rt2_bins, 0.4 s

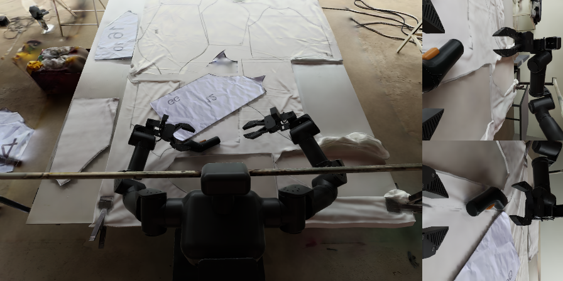R 497 -153 81, -1 87 -50, 100 1 1, 43. L 448 123 79, -17 -94 -30, -98 18 1, 103. Camera -194 37 1166, 51 0 -86, -1 -100 0

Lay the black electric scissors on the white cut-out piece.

0 128 128 128 128 128 128 151 128 123 128 128 128 124 9
